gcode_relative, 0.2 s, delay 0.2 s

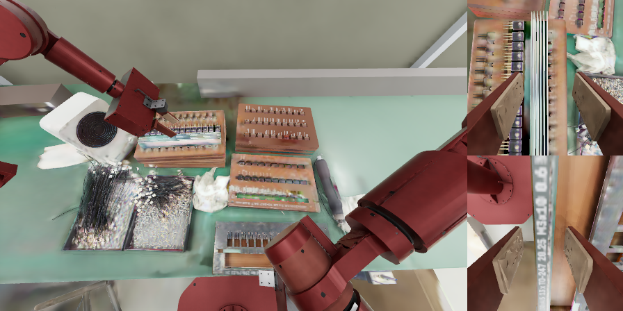R 331 -112 43, 0 0 -100, 100 -1 0, 35. L 692 176 190, 3 -50 -87, -100 -6 0, 42. Base. Head 0 61. Camera 398 1 547, 48 -1 -87, 0 -100 0

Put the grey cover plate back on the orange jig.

T1 G91 G1 X0.8 Y0.0 Z21.4 A0.0 B-0.2 C0.1 S34.2
T2 G91 G1 X0.0 Y0.0 Z0.0 A0.0 B0.0 C0.0 S42.4
